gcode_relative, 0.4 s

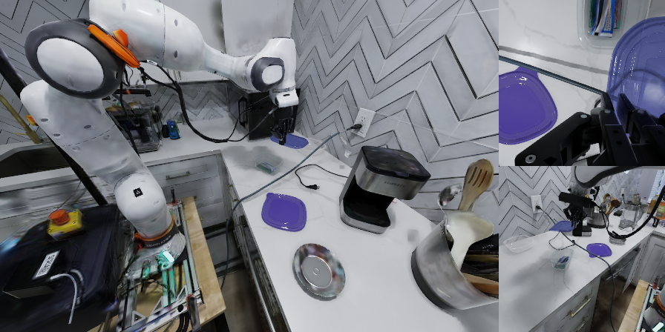R 549 12 211, 12 -1 -99, 92 39 11, 12. Camera 157 -478 515, 35 74 -57, 90 -44 -2

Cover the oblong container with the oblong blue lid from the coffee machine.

G91 G1 X2.4 Y39.0 Z-25.2 A0.0 B-0.2 C-1.1 S0.4
